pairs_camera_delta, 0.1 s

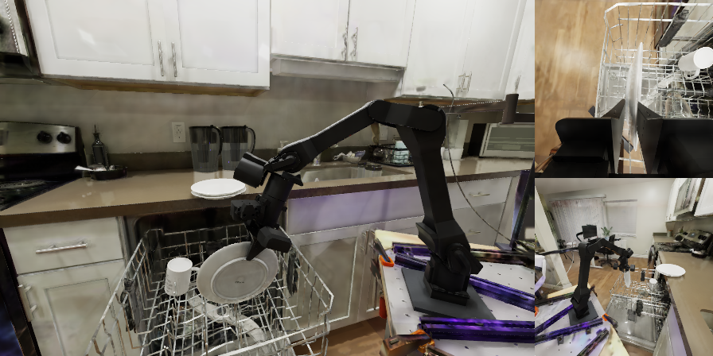R -40 175 491, -40 92 4, -37 -20 91, 8. Camera 247, 0 -97 -23

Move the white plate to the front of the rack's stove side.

position x=-48 y=+5 z=-35 rotation rx=-2.0 ry=-0.4 rz=-0.2 grip=-8
